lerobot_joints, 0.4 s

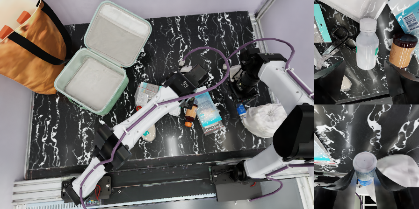R joints -6 112 79 -67 3 -19, 280 -354 60, -17 -3 -98, 24 -97 -1, 28. L joints -53 142 134 -70 -7 -31, 310 -89 75, 23 -9 -97, -36 -93 0, 68. Camera 146 3 768, 22 -2 -97, -9 -100 0
{"right_j1.pos": -6.1, "right_j2.pos": 112.3, "right_j3.pos": 79.2, "right_j4.pos": -67.2, "right_j5.pos": 3.2, "right_j6.pos": -19.3, "right_grip.pos": 32, "left_j1.pos": -53.1, "left_j2.pos": 141.9, "left_j3.pos": 134.3, "left_j4.pos": -70.2, "left_j5.pos": -7.1, "left_j6.pos": -31.0, "left_grip.pos": 78}

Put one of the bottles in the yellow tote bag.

{"right_j1.pos": -6.1, "right_j2.pos": 112.3, "right_j3.pos": 79.2, "right_j4.pos": -67.2, "right_j5.pos": 3.2, "right_j6.pos": -19.3, "right_grip.pos": 0, "left_j1.pos": -53.1, "left_j2.pos": 142.1, "left_j3.pos": 134.2, "left_j4.pos": -70.6, "left_j5.pos": -7.4, "left_j6.pos": -31.0, "left_grip.pos": 78}
